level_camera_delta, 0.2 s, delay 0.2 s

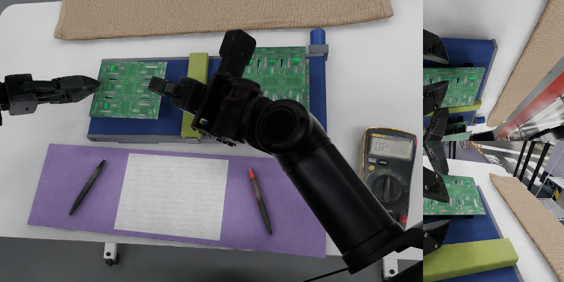R -216 676 378, -65 56 51, 61 79 -8, 28. L -364 675 394, 76 56 34, 61 -79 -7, 28. Camera 752, -16 92 35, 99 17 0

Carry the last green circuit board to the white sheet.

R495502500500500500472 L504505497500500500472
